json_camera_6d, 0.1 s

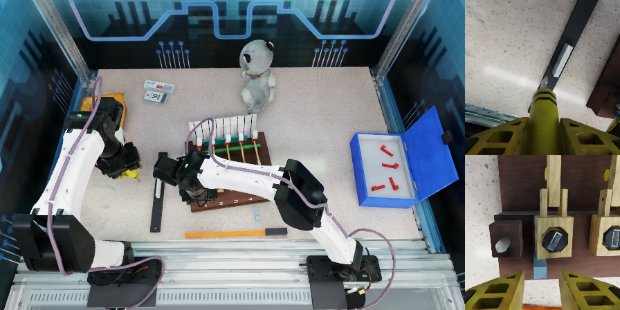R -92 122 946, 0 33 95, 99 -14 5, 23. L -278 45 873, 8 44 90, 91 -40 11, 21. Camera 956, 0 -50 -87
{"right": {"position": [-0.092, 0.122, 0.946], "rotation": [-0.152, -0.934, 0.322, 0.988, -0.145, 0.047], "gripper": 0.023}, "left": {"position": [-0.278, 0.045, 0.873], "rotation": [-0.408, -0.805, 0.430, 0.909, -0.400, 0.114], "gripper": 0.021}}

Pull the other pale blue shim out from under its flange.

{"right": {"position": [-0.093, 0.126, 0.953], "rotation": [-0.154, -0.931, 0.330, 0.988, -0.148, 0.042], "gripper": 0.024}, "left": {"position": [-0.277, 0.045, 0.873], "rotation": [-0.407, -0.805, 0.431, 0.910, -0.399, 0.114], "gripper": 0.000}}
